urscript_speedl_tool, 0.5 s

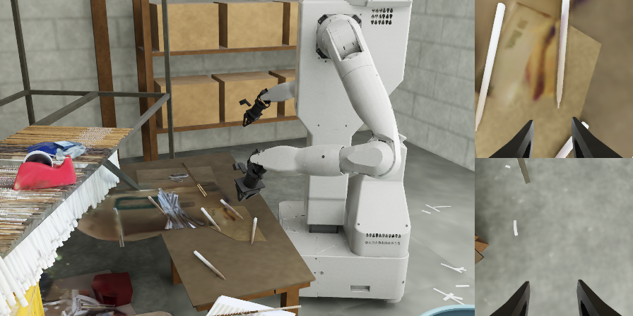R 50 764 2663, -51 81 30, 51 0 86, 41. L 23 795 1732, -28 86 42, 84 1 54, 32. Base. Camera 900, 0 34 94, 100 0 0

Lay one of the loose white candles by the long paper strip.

speedl(in_tool([0.000, 0.000, 0.000, 0.00, 0.00, 0.00]), a=5) # right
rq_move(136) # right
speedl(in_tool([0.000, 0.000, 0.000, 0.00, 0.00, 0.00]), a=5) # left
rq_move(164) # left
set_base([0.011, -0.037, -0.099])
